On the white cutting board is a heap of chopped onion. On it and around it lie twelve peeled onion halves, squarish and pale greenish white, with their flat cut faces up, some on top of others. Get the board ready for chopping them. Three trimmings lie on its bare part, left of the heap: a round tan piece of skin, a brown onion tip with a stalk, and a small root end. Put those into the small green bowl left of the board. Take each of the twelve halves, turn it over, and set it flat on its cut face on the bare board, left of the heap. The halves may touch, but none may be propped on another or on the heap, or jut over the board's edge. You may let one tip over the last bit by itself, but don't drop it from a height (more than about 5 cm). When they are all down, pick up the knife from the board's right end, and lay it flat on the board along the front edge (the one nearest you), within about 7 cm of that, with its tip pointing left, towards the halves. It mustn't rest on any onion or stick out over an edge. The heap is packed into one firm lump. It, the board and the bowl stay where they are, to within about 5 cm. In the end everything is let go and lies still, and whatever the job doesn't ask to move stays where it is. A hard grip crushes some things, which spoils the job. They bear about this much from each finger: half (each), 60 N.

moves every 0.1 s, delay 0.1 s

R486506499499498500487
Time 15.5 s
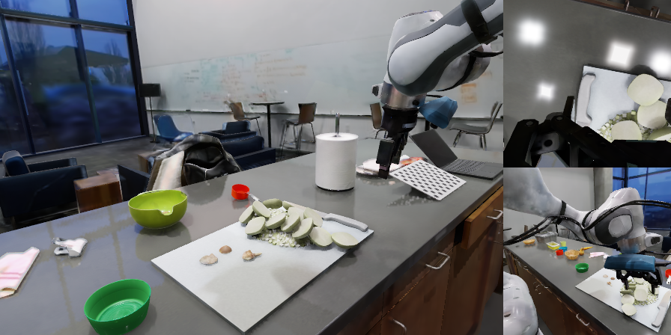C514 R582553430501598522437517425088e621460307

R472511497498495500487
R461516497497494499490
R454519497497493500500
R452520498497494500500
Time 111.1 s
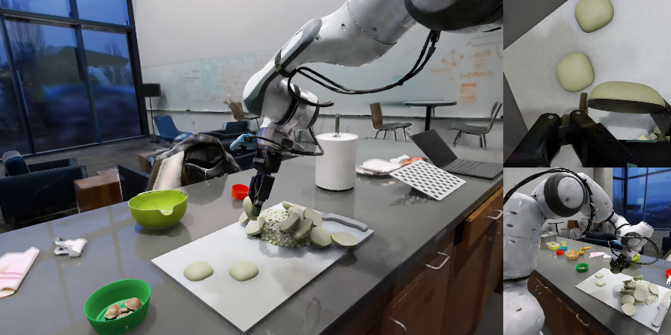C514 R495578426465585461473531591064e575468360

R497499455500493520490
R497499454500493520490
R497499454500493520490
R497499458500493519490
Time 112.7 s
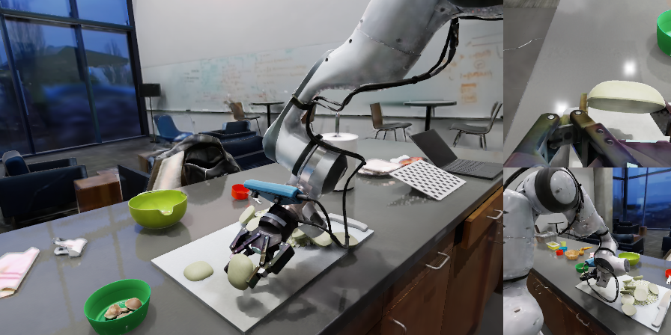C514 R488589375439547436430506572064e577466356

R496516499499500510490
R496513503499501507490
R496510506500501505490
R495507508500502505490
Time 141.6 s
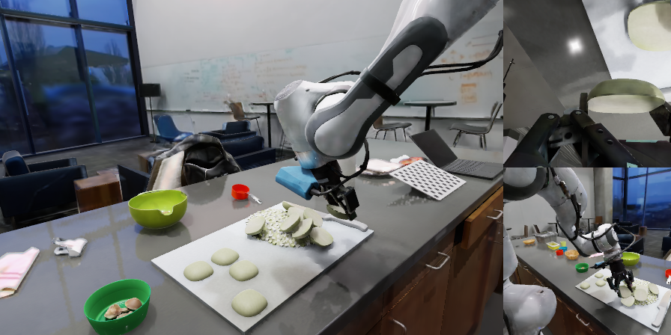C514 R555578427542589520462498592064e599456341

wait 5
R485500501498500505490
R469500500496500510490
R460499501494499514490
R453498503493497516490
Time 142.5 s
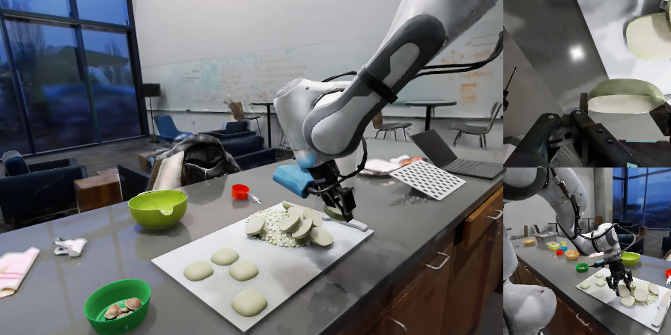C514 R550578425536592516463498593064e599457341

R451498505493497517490
R453498507493497516490
R452499507493497516490
R451499507493497516490
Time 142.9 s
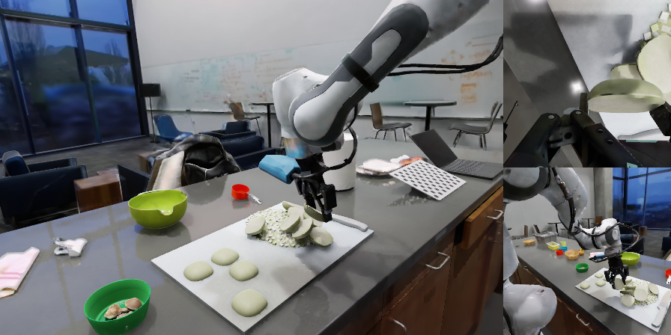C514 R536577423518598507462500593064e597457341

R453500508494497515490
R452500508494497515490
R451500508494497516490
R453500509495497515490
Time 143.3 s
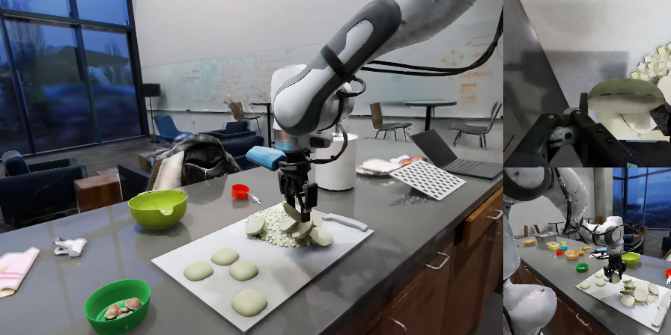C514 R522577422501600498461502592064e591457342

R452501509495497515490
R451501509495498516490
R453502509495498515490
R452503509495498515490
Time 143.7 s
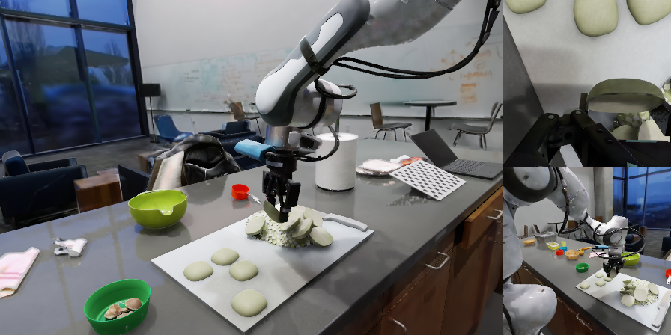C514 R508576421484598490459503591064e585459343

R451504509495498515490
R454504510495498514490
R454505509494497515490
R453506508493497515490
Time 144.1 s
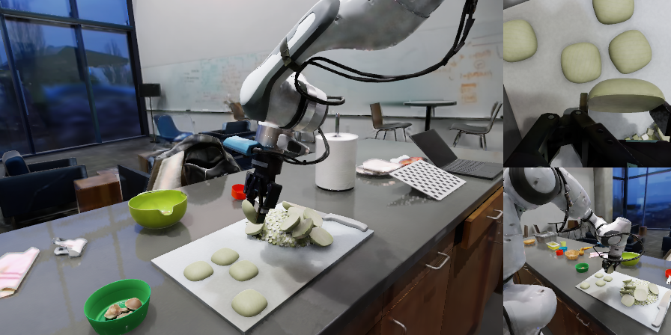C514 R493576420468593483458502591064e577461345

R455506508493497515490
R454507508493498515490
R452508507493498516490
R455508507493498515490
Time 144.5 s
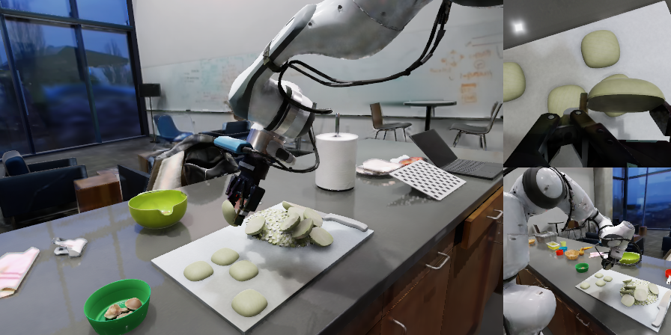C514 R480576419453585475456502590064e570465347

R454510507493498515490
R453511508492498516490
R455512508493498516490
R454515508492498516490
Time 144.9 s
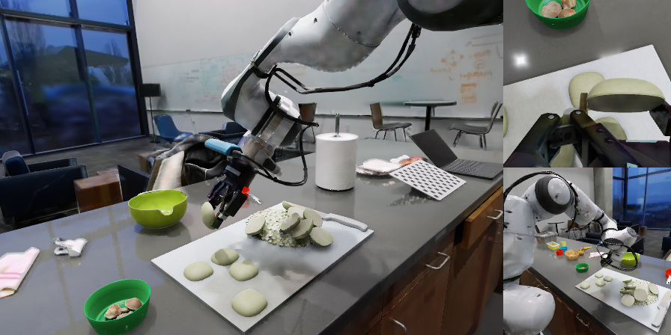C514 R466576418440573468454502589064e563470352

R453518508492498517490
R456518508492498516490
R457525508492499516490
R459529509492499517490
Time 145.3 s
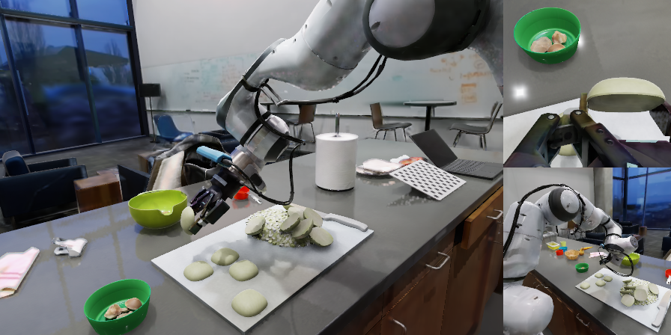C514 R453579417430559461452501588064e556478358

R463530509492499516490
R473534509493499513490
R481534510495499510490
R487531510496500508490
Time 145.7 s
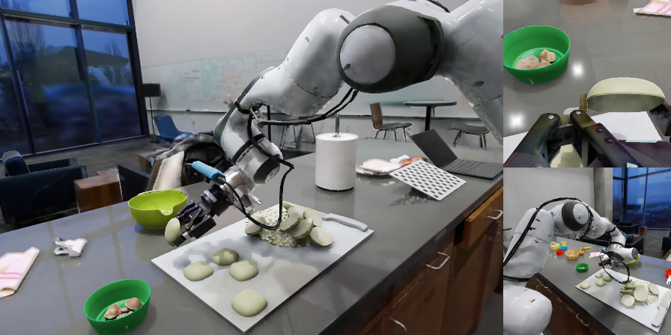C514 R444587417423546456451501587064e551486364

R491525509497500506490
R494521508498500504490
R496518507498501503490
R498516507
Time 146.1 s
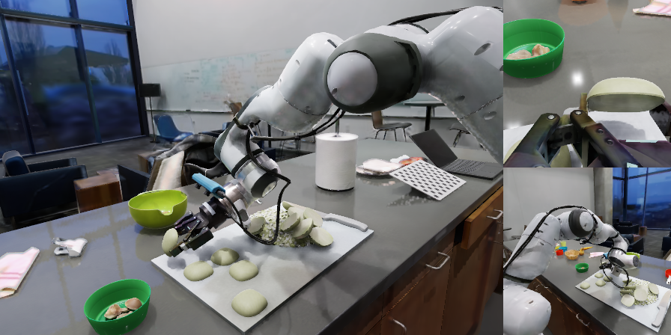C514 R442592417422543455450500587064e548492368

R499514506
R500514506
R500515506
R501514506
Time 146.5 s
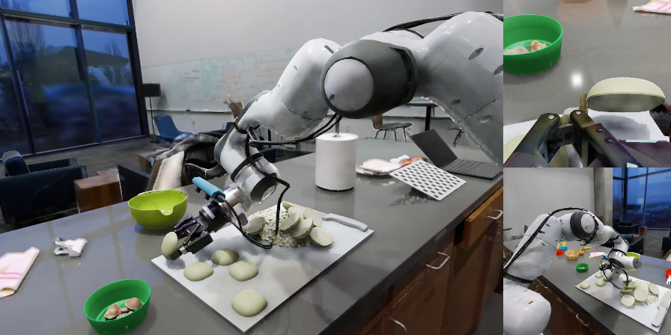C514 R442595417421542455450500587064e548494369

R501514506
R501513506
R500511505
R500510505499501501514
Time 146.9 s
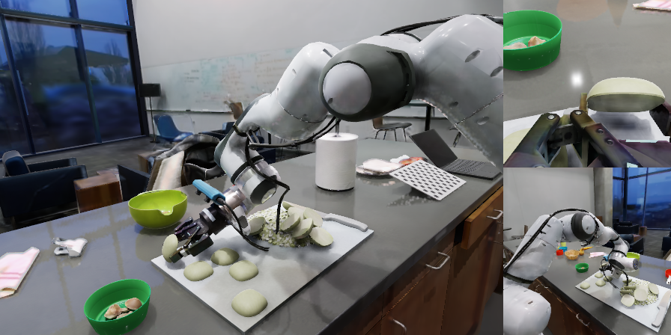C514 R442596418421542455450500587064e547494369

R500509505499501501512
R501508506499501501512
R501508506498501501505
R502509505
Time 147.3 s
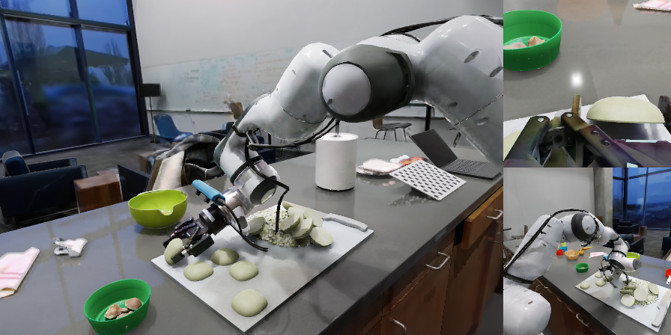C514 R441596418421542455450500587076e547495370

R502509505
R501507503
R500503502
hold
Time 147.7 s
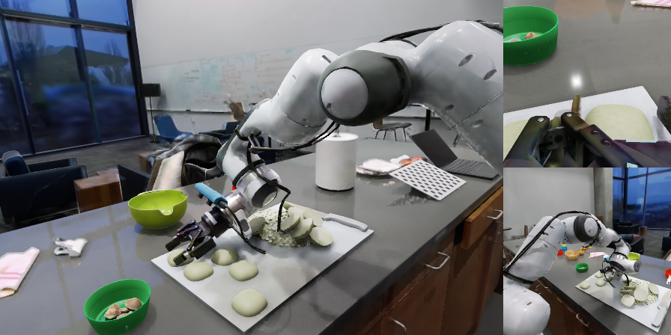C514 R442599419420540455451501587076e548497371

R498498499
R499498498
hold
hold
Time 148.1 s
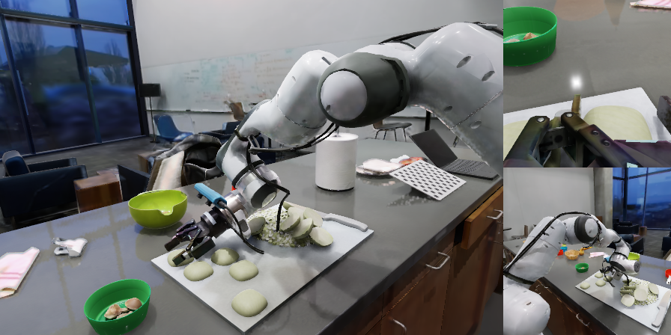C514 R441598419420540455451500587076e547497372

hold
hold
hold
hold
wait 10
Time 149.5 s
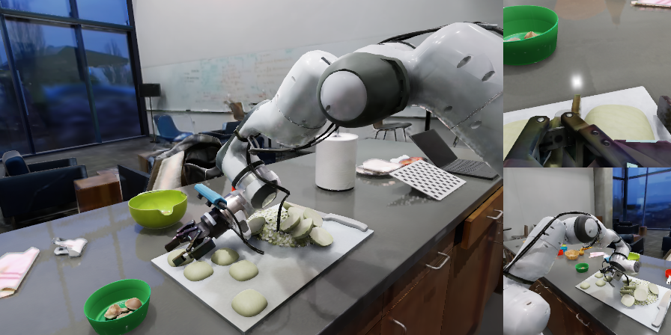C514 R442599419421540455451501587076e547497371

hold
hold
hold
hold
hold
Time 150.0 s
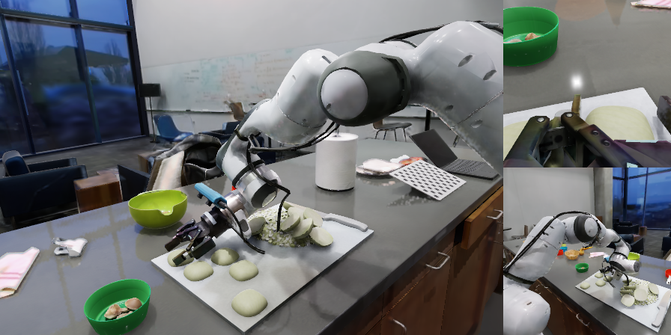C514 R442598419420540455451501587076e548496371

hold
R508483506502499497500
R516465511503497494500
R528462517505495490512
R537465520505493487512
R541474520505492487509
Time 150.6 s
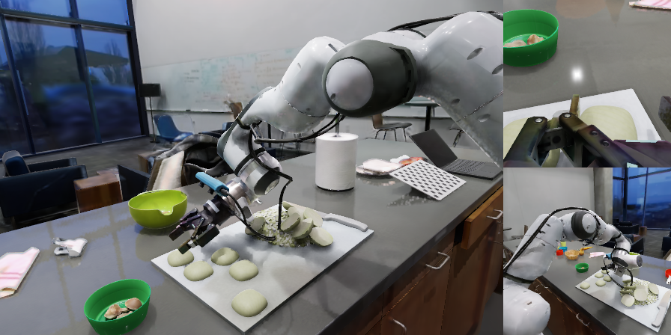C514 R447589424425548455448499586088e550492370

R544486519504492486500
R544494519503491486500
R543498520503491486500
R542499523503491486500
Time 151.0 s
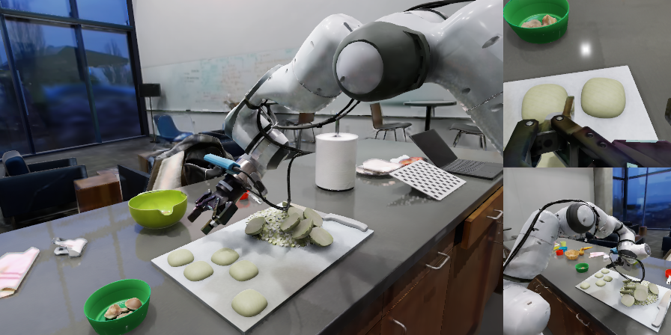C514 R460585431435560454443501582088e554487369

R541498526504491486500
R541498527504491486500
R542498527504491486500
R542499528504490486500
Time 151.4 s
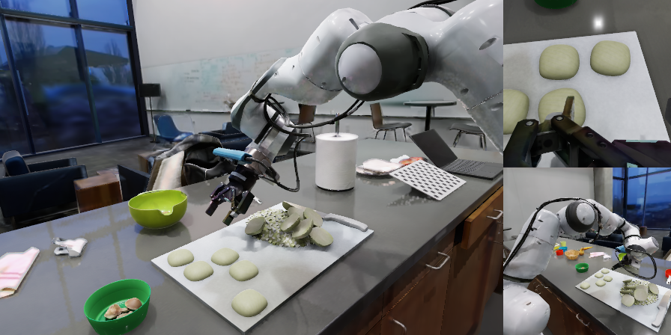C514 R473584439446570454438504578088e556487371

R542500528504490485500
R541501529504491485500
R541503530504491484500
R538505529504491485500
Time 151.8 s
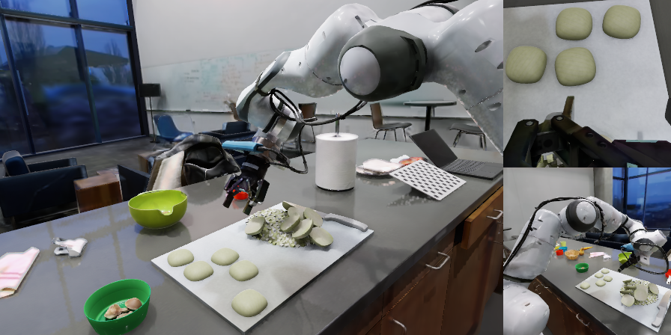C514 R486582446459579455433507574088e558487373

R528507523502493488500
R524507521502493489500
R522507519501494490500
R521507517501494490500
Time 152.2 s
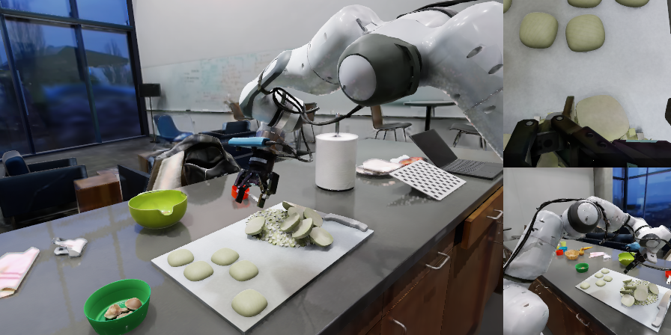C514 R494581452468584456430510571088e558488375

R518506516501495491500
R516505514501495492500
R514505512500496493500
R512505511500496493500
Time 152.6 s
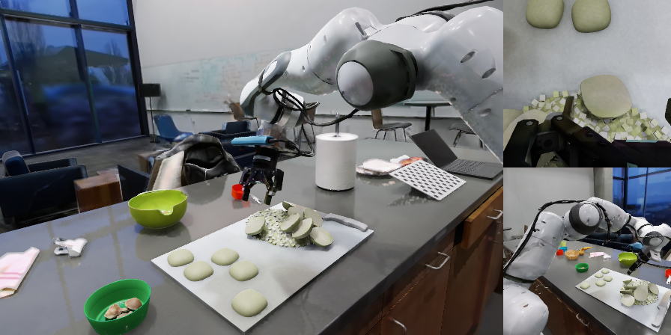C514 R498581455473586457429512569088e558489376

R512506511500496493500
R512506510500496493500
R511506510500496493500
R509506508499497494500
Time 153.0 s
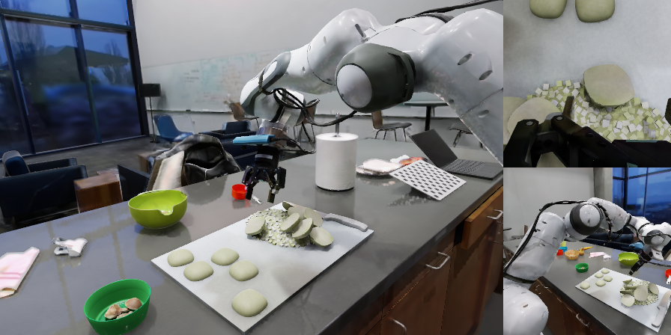C514 R501581456476588458428513568088e558490377

R506506507499497495500
R505506506499497496500
R504506505499498496500
R504506505499498496500
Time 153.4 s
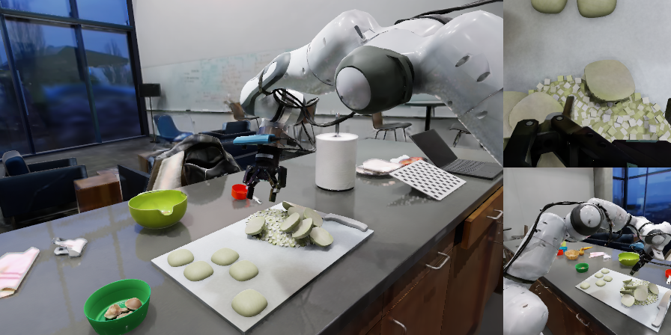C514 R501581457477588458428514568088e558491377

R504506504499498496500
R502505505499498497500
R499502505
R497499504
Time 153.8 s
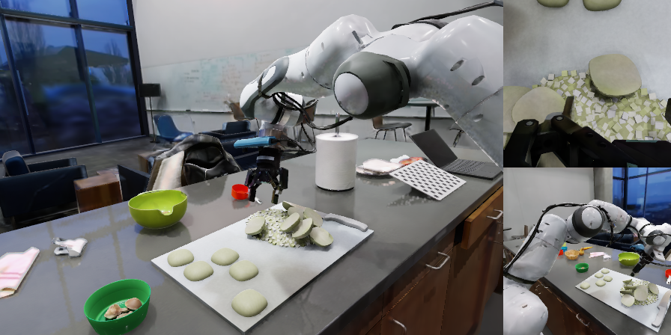C514 R503583458481588456428517567088e558493379

R497497503
R497496501
R498497499
R500498498
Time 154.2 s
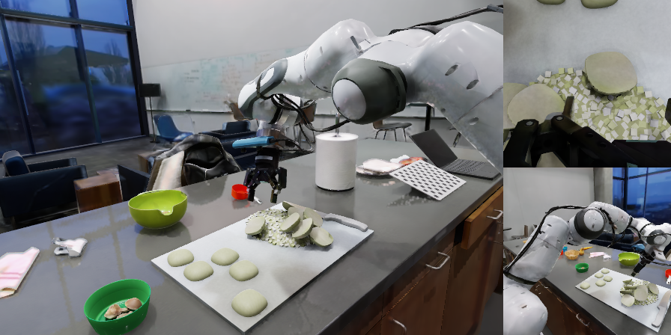C514 R502582459481588457427517566088e558494380

R501500498
R501500498
R501500498
R501500498
R501499498
R500499498
R500500498
R500499498
R501499498
R500499498
R500498499
R500498499
hold
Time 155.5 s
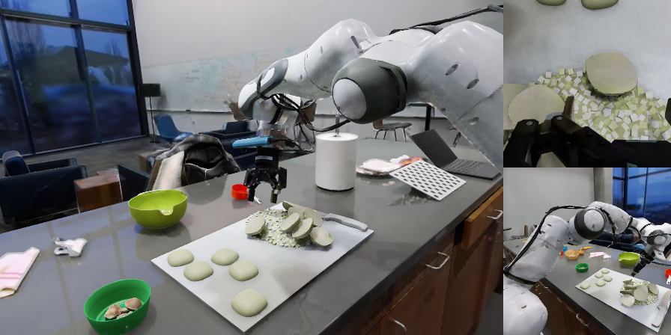C514 R503582458481588456427517566088e558494380

hold
hold
hold
hold
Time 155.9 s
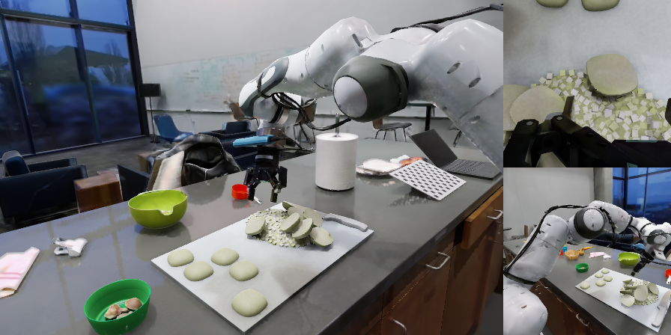C514 R503582458481588456427517566088e558494380

hold
R490503491495501505500
R481505481490502510500
R475509475485503514500
R475512473483504517500
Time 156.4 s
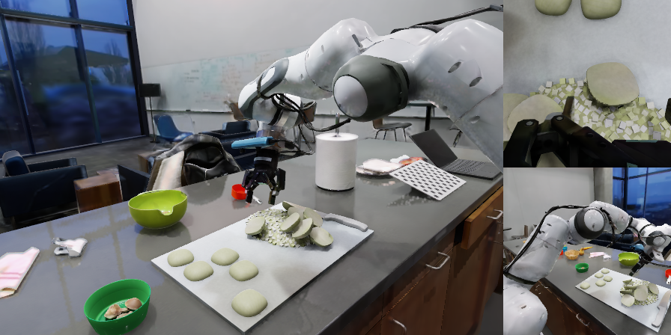C514 R499584453476584451427518566088e559494380

R484518481486503514500
R492525488490502511500
R497530494494501508500
R497532497496500506500
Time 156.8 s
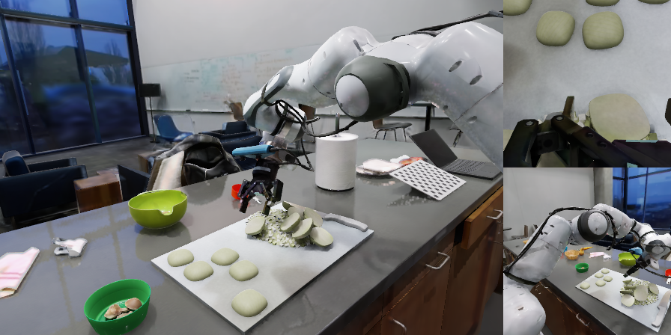C514 R496589447468575442427519566088e559495382

R497528501498500505500
R496524503500501504500
R496518506500501504500
R496513507500501504500
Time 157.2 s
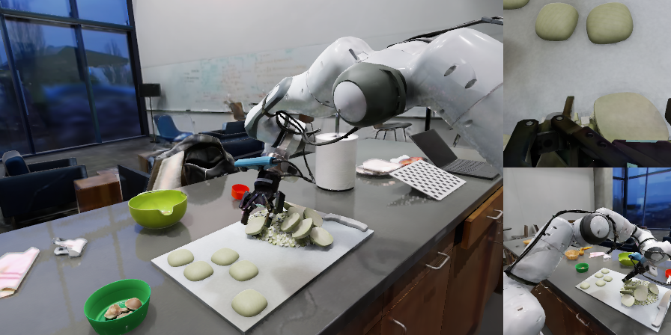C514 R496596445468574441427520565088e559497383

R496509508501501504500
R496508508501501504500
R496507508501501504500
R496506508500501504500
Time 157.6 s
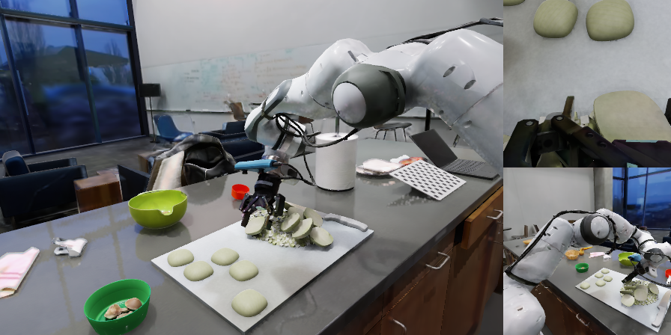C514 R497597445468574441426520565088e559498383

R496506508500501503500
R497506507
R498505506500501502460
R498503505501500501460
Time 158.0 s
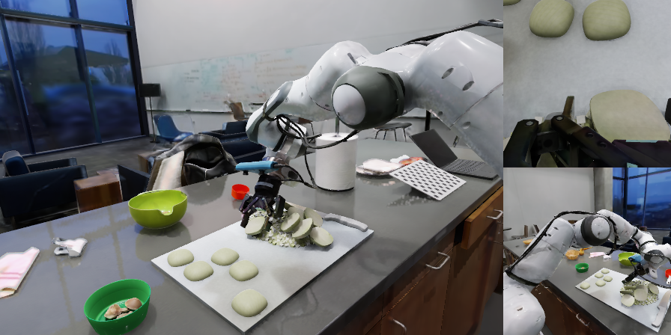C514 R496598446465573441427518566086e559499384

R498500504501500500462
R499499503501500499472
R499499501500500499481
R500499500500500499481
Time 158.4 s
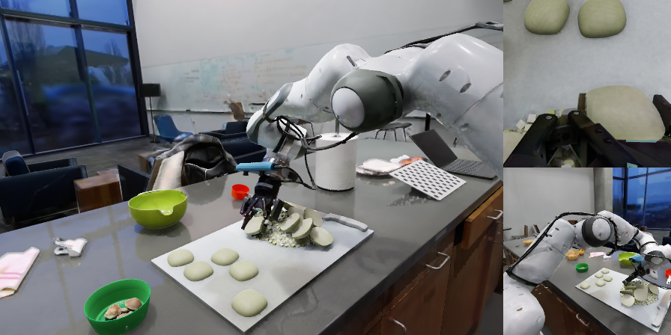C514 R495598447464573442426516566067e559500384

R501500499500500499481
R502499499
R502499499
R501499499
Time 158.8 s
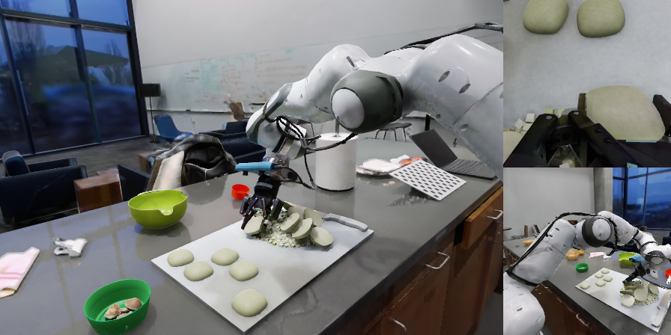C514 R495598447464573442426516566067e559500384

R501499498
R499486500
R498473501501500497490
R496459500506500494490
R494448497510499490490
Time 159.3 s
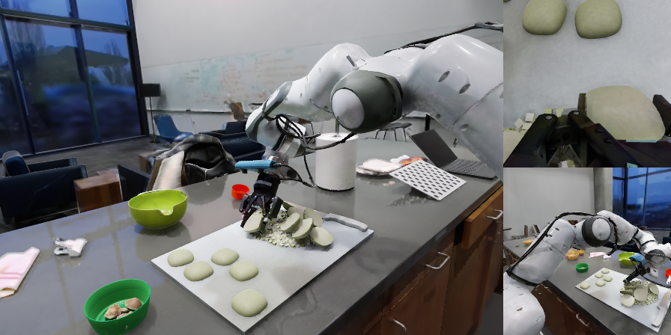C514 R494595449465574443427516566067e558498383

R492441490513499486490
R490439486516499484490
R494457487512500488490
R500476488507501493490
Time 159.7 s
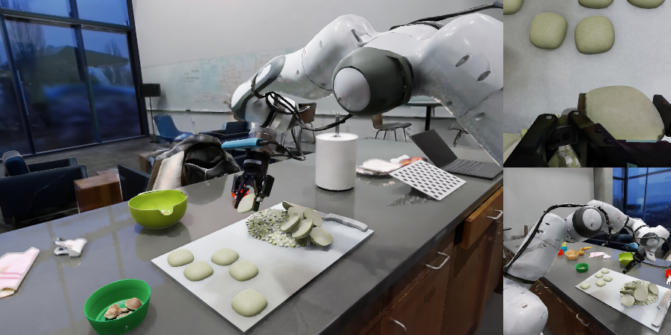C514 R489578447477586454427516567067e557491376

R507494492503501497490
R513504496
R513505497
R509502497
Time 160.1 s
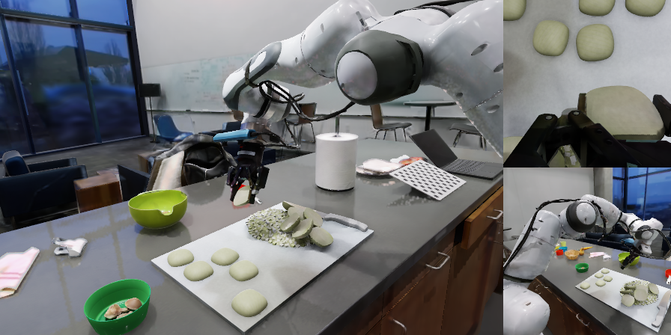C514 R490577446479587456428517568067e557487372

R505498496
R502495496
R500495496
R499497497
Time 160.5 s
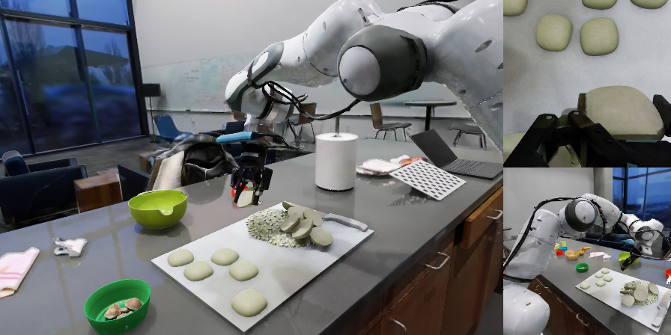C514 R492576446479588457429517568067e557486371

hold
R499502501
R500503502
R500503502
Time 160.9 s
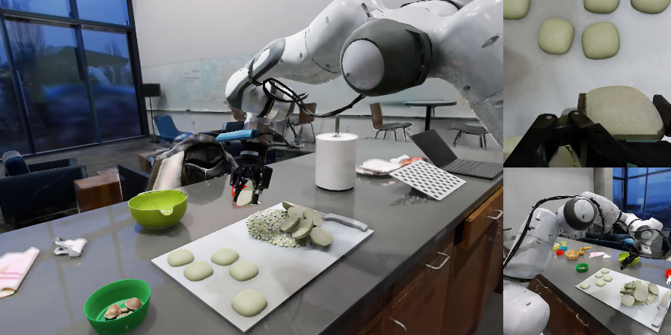C514 R491576445479588457428516568067e558485371

R500502502
R500502503
R500501502
R499501502
R499501502
R499501502
R499501502
R494504501506499496490
R489507501513497491490
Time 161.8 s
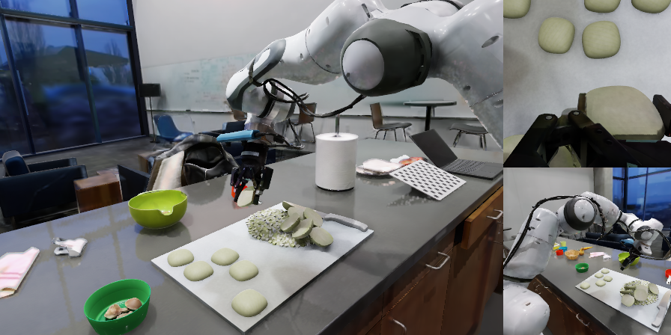C514 R492576445479588457428516568067e557485370

R484509498519496487490
R480509494521496485490
R481507491522497484490
R485505491522497484490
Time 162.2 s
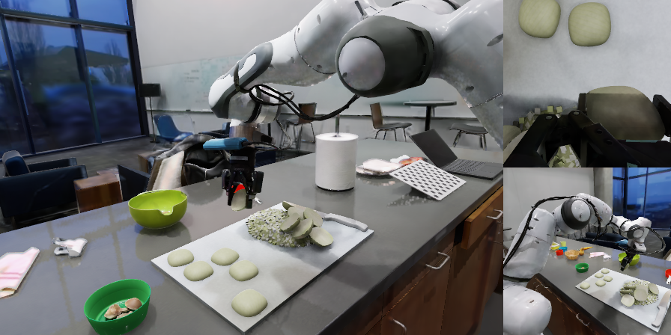C514 R485580446493597476425511565067e553485364

R489503492522498485490
R491502494522498486490
R492502495523499486490
R492502495523499486490
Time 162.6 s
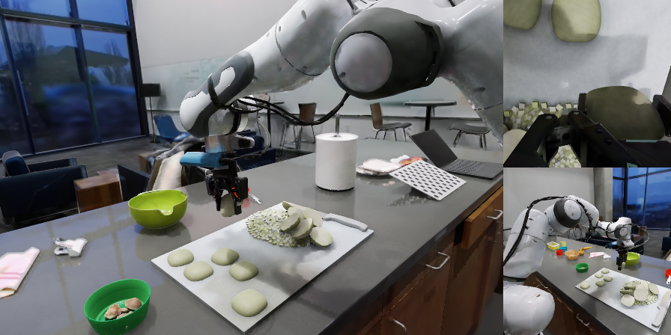C514 R479582445509600500422507562067e547484355

R491504496523498486490
R489505497523498486490
R489507499524498485490
R488507501524498485490
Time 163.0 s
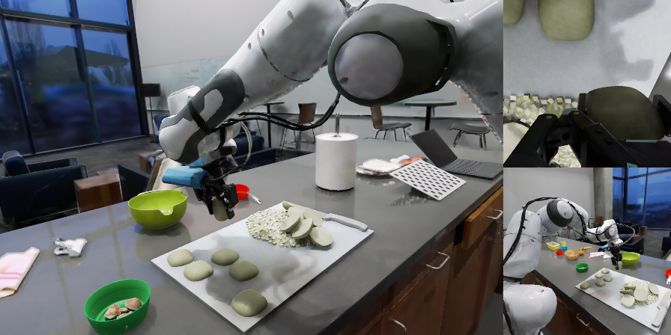C514 R475584443522595523420504559067e542486346

R488507502525498486490
R487506503525497486490
R486505505526497486490
R485504506526497486490
